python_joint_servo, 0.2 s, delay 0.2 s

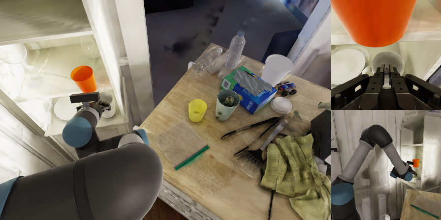R joints -179 -55 110 -198 -100 7, 724 98 100, 79 -17 -59, -20 -98 0, 8. Camera 149 -4 793, 54 -17 -82, -32 -95 -1
arm.servo_j([-3.133, -0.958, 1.915, -3.459, -1.742, 0.129])
arm.gripper.move(0.008)

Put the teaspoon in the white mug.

arm.servo_j([-3.142, -0.908, 1.882, -3.423, -1.729, 0.129])
arm.gripper.move(0.000)
